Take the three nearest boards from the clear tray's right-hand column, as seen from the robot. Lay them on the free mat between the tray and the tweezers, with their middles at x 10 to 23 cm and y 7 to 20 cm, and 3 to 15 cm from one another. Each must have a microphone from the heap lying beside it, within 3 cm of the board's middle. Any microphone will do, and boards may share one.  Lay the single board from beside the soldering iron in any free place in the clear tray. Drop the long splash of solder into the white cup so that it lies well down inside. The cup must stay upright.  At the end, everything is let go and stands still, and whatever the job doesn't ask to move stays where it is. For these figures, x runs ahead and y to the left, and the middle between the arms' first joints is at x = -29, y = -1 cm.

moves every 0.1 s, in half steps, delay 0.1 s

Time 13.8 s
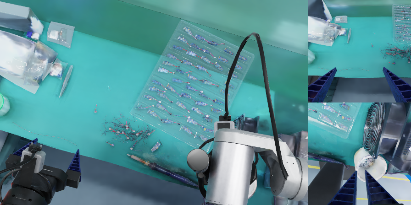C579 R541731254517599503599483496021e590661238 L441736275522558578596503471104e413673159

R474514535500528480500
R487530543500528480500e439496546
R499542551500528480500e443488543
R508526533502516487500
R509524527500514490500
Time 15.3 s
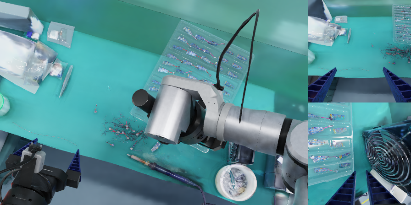C579 R539747273544589491580456458023e561657258 L441736275522558578596503471104e413673159

R503506508e487484508
Re492482510
R505496505
hold
hold
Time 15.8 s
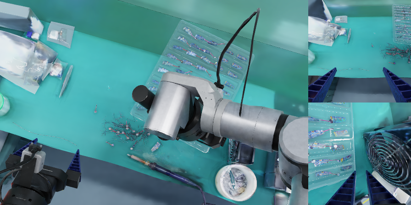C579 R539748274544589490579456457023e559656259 L441736275522558578596503471104e413673159

hold
R502510500
R502522498
R501524496
R499522496
R504516497
R505510495e498496502
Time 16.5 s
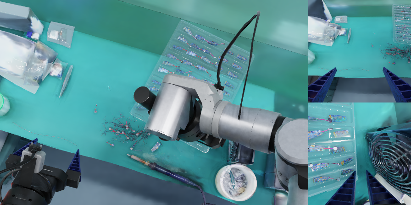C579 R540752274544589490579456457023e559657258 L441736275522558578596503471104e413673159

R503508495e497492505
R504504499
R500504500
R496502503
R492502503
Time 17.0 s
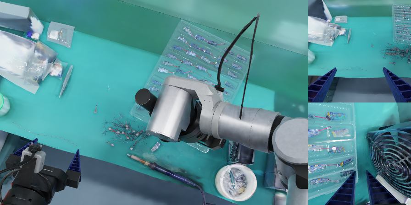C579 R540754274544589490579456457024e558657259 L441736275522558578596503471104e413673159

R489500506
R487500506
R487500506
R495484507
R501470508
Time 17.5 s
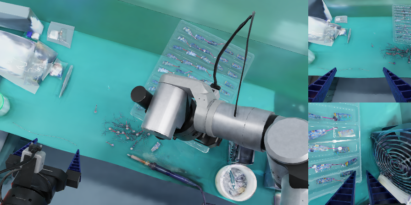C579 R538754275544589490579456457024e556657259 L441736275522558578596503471104e413673159

R518478521
R532492531
R529508523
R512518512
R506518501
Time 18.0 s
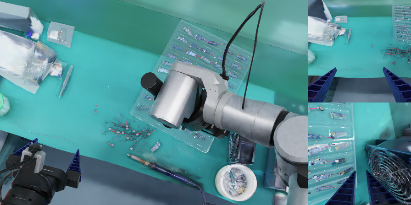C579 R543751280544589490579456457024e558655260 L441736275522558578596503471104e413673159

R508512497
R504508497
R502506498
R498506498
R494504499
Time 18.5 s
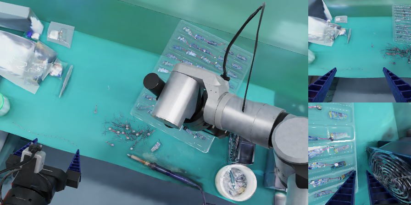C579 R544753280544589490579456457024e558656259 L441736275522558578596503471104e413673159

R490502502
R486502502
R492498501
R498494500
R506496497
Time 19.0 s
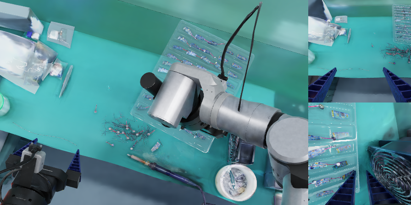C579 R543753280545589490578455457024e556657259 L441736275522558578596503471104e413673159

R509500496
R506504497
R502506498
R500506498
R496504499
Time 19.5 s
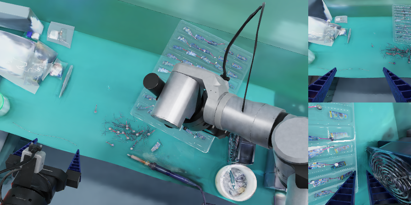C579 R544753280544589490579456457024e557656259 L441736275522558578596503471104e413673159

R492502499
R488502502
R486502502
R484500503
R486490502
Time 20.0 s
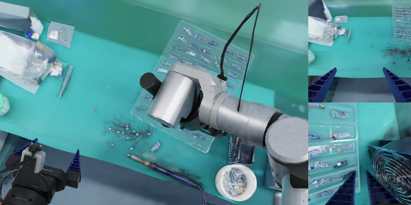C579 R542754280545589490578455457024e556657259 L441736275522558578596503471104e413673159

R490478502
R489478496506500511511
R482484493514500522511
R478488490515498526506
R476490488513498526500
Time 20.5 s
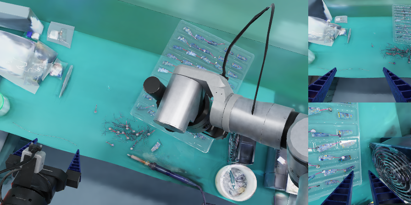C579 R539750280536593495582466454034e563653259 L441736275522558578596503471104e413673159

R484494491507498517500
R486498490507498515500
R484500493509500519500
R488500492509500517500
R486500492509500517500
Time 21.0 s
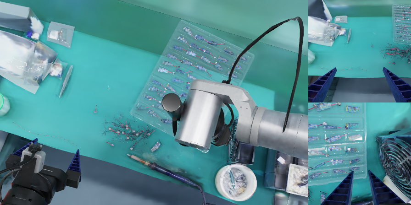C579 R535749279520598504586485452034e575650255 L441736275522558578596503471104e413673159

R484502491509500519500
R484504491509500519500
R490502492504498511500
R497500494
hold
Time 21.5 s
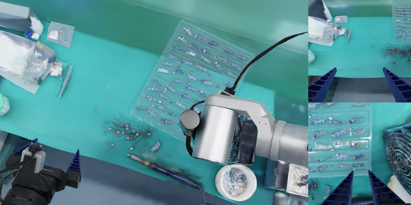C579 R533749277507599511587499451034e582650250 L441736275522558578596503471104e413673159

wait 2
R494512503500506500500
R493520505500512500500
R493520505500510500500
R496512503
R498510502500502500500
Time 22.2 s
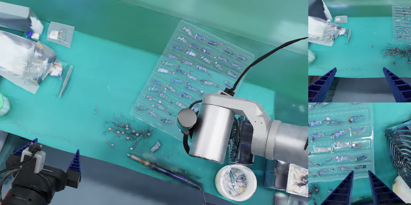C579 R532752278507599511584499446034e581652250 L441736275522558578596503471104e413673159

R498514502500504500500
R500512500
R500512500
R500514500
R500512500
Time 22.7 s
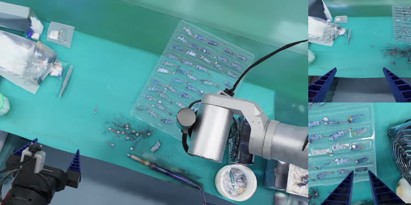C579 R531755278507599511583500445034e580654250 L441736275522558578596503471104e413673159

R502508500
R500504500500498500466
R500502498500498500466
R500502500500500500474
R500502500500500500474
